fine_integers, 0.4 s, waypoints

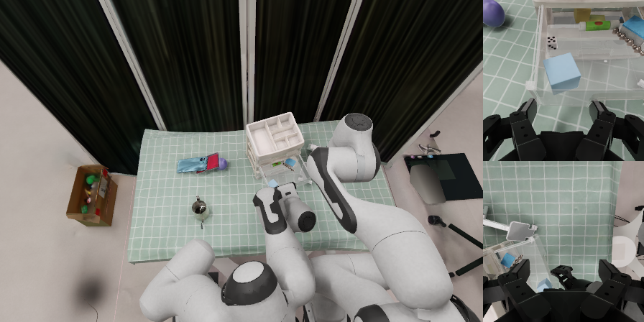R 337 -250 311, 2 0 -100, -100 -1 -2, 85. L 363 -88 82, 61 19 -77, 29 -96 -1, 65. Camera -114 50 1233, 49 1 -87, -2 -100 -2
33684,-25046,31072,-22185,22024,-247,8491,36263,-8801,8156,-28236,-4153,-10277,6504

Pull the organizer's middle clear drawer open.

33680,-25045,31069,-22187,22025,-246,8490,35322,-9099,8007,-28267,-4333,-10275,7978
